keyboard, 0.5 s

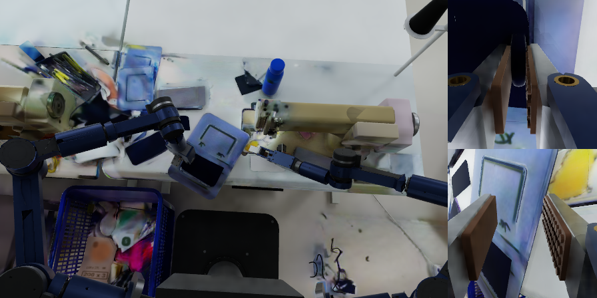R 118 1104 292, -68 59 44, 61 78 -11, 30. L -137 1142 271, 0 100 1, -87 -1 50, 8. Camera 1174, 0 97 26, 100 0 0

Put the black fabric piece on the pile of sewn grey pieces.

R> z2 L> d2 r29 i1 l1 x5
